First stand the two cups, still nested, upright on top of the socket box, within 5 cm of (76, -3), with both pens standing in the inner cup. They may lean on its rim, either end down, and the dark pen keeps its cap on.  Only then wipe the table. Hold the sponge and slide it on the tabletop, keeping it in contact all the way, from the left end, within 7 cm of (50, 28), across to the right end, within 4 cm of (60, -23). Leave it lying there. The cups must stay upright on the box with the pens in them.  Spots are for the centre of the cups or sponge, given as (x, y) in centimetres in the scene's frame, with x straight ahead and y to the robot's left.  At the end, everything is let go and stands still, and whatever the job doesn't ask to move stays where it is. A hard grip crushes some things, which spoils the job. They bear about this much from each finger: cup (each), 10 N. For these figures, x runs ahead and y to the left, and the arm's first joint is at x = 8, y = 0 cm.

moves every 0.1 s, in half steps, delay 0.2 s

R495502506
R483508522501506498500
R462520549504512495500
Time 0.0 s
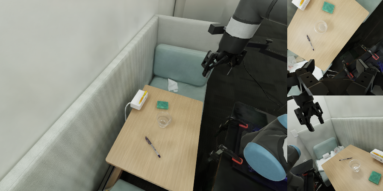C549 R573584353500600497597501525085

R436536579506518495500
R408556608511526493500
R380580632512532491500
R353610649515538491500
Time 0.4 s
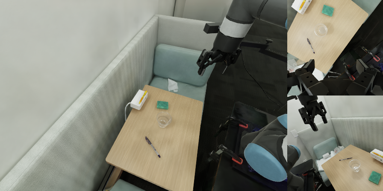C549 R568586359501600499598499520085

R331640655517544491500
R364620620515536494500
R353644614516538495500
R345670608518540496500
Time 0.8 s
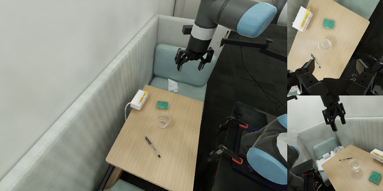C549 R550598377505600505600495504085

R376642581515532497500
R364672577517536498500
R359696568518538499500
R388662550516530499500
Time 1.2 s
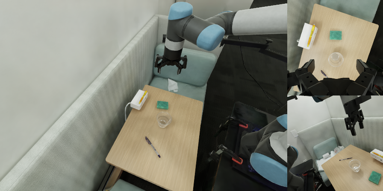C549 R534616389507599511599494489085

R384684542517532501500
R388696530517532501500
R392708522519532502500
R402706512518532504500
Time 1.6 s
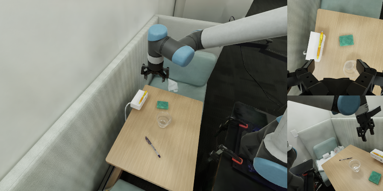C549 R519637396509598517597496475085

R419684503515528504500
R441642497510522503500
R464596495507514501500
R481558495503508500500
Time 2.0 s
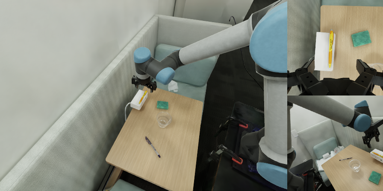C549 R508659397510597522593499463085

R491532495
R497518498
R500512497
R500508497
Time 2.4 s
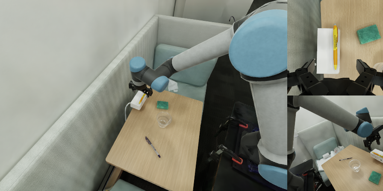C549 R505666397510597523591500459085

R501506498
R501504498
hold
hold
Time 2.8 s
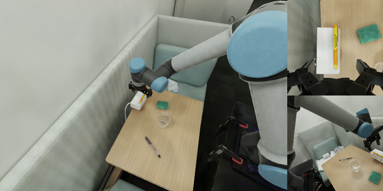C549 R505667397511597523591500459085

hold
hold
R500510500500500500460
R500518500500500500460
R500518500500500500460
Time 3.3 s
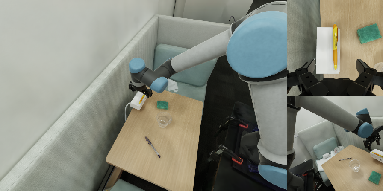C549 R505667397511597523591500459085

R501524498
R501526498500500500460
R501526498500500500475
R501526498500500500490
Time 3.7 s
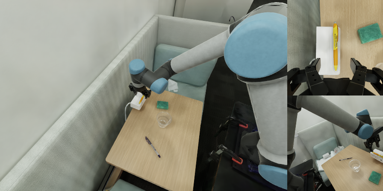C549 R505669397511597523591500459046

R501526498500500500491
R501524498500500500495
R501522498
R502520497
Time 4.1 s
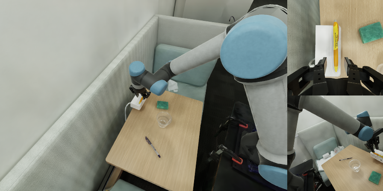C549 R505672397510597523591500459036

R502520497
R502518497
R502518497
R501516498
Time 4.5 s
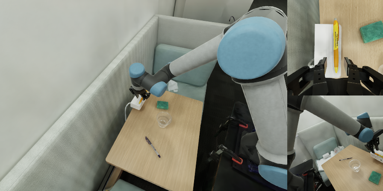C549 R505674397510597523591500459036

R501514498
R501512498
R501510498
R501510498
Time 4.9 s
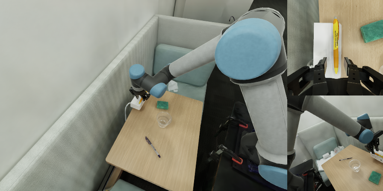C549 R505676397510597523591500459036

R501510498
R501510498
R501510498
R501510498
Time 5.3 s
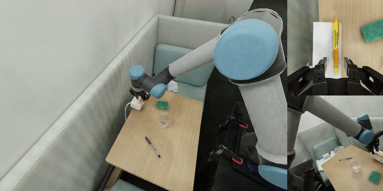C549 R505677397510597523591500459036

R501510498
R501510498
R501510498
R501510498
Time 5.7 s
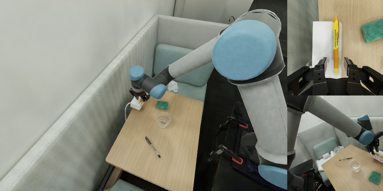C549 R505678397510597523591500459036

R501508498
R501506498
hold
hold
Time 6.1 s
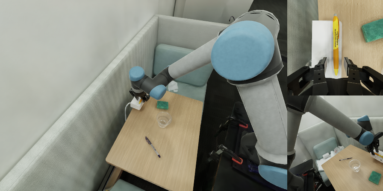C549 R505679397510597523591500459036

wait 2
R503500500500498500464
R502500501500498500464
R502500501500498500464
hold
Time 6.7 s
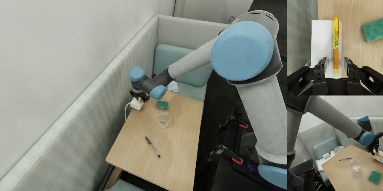C549 R505679397510597523592500460032

R499498502500500500472
R500500500500500500487
R500500500500500500489
R499500502500500500489
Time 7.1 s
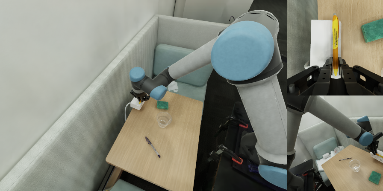C549 R506679396511597524592500460011

R499500502500500500489
R499490502
R499480502
R499470502
R499460502
R499454502
R498450503
R498458503
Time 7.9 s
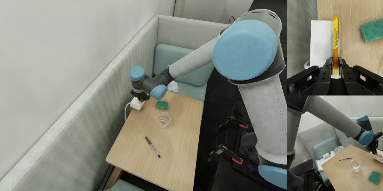C549 R506677396511597523592499460011

R498468503
R498476503
R498482503
R498486503
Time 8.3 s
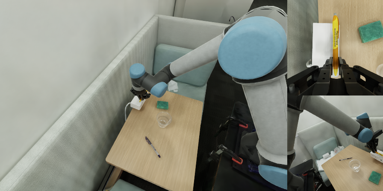C549 R506673396511597523592499460011

R498490503
R499496502
hold
hold
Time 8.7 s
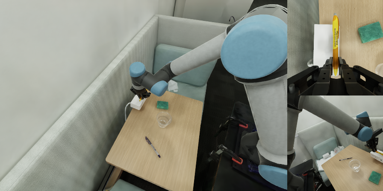C549 R506671396511597523592500460011

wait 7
R507502491496504502490
R523498470488512509490
R548490438475522519490
R573478400463536532490
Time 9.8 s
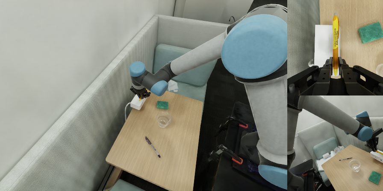C549 R506672396510597523591500459011

R592462362450548542490
R601448331442558549490
R603438312435562551490
R594432310436562549490
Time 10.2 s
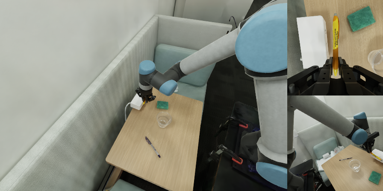C549 R515669384499600506584504446011

R579434326443554544490
R558444363456542534490
R537460407470528522490
R521474443482518514490
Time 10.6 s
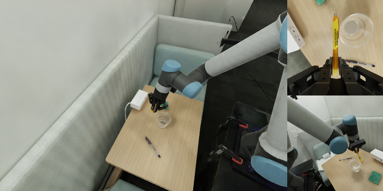C549 R526662362479596483567502426011

R511484470491510508490
R504490485495504504490
R502492494
R501494496
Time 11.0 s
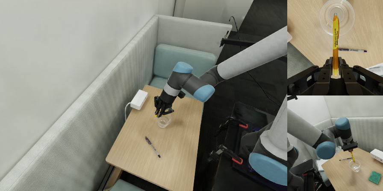C549 R528660356472593478562500421011

R500494497
hold
hold
hold
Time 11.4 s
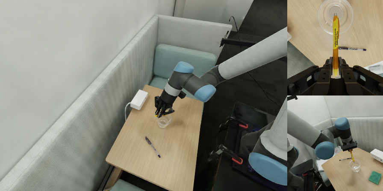C549 R528659355472593477562500421011

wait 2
R505510504498500506490
R508520506493500512490
R511528509488500516490
R514534511484500521490
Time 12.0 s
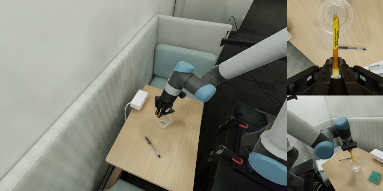C549 R529659355471593477562500421011

R516538512483500522490
R516540512483500522490
R514532508486500517490
R512532507488500516490
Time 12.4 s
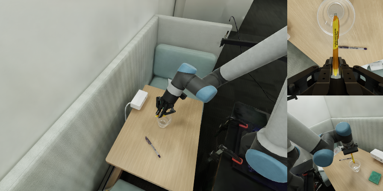C549 R530663357463588471562500421011

R511530506489500514490
R511528506489500511490
R509528505490500510490
R509528505491500508490
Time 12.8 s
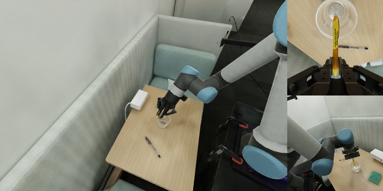C549 R531666358457584467562501421011

R508528503494500508490
R508526503494500508490
R506524502495500506490
R504522501
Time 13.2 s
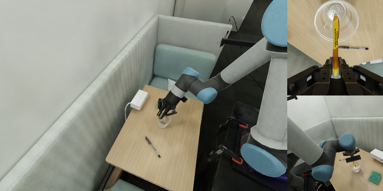C549 R532669358454581464562500421011

R504522501
R503520500
R503520500
R503518500
